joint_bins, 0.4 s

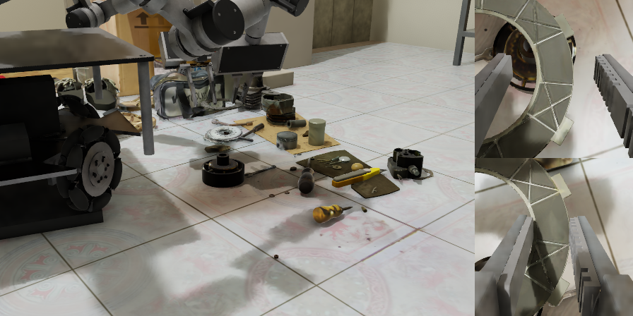R joints 142 -91 -120 -57 48 87 -56, 434 -28 185, 4 49 -87, 100 -9 -1, 18. L joints -110 -95 145 -92 -34 80 36, 350 -15 185, -5 -57 -82, -100 8 0, 41. Camera -79 -1089 484, 40 84 -36, 90 -43 0

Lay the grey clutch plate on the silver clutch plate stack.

128 128 128 128 128 128 128 0 130 129 127 128 127 125 131 0
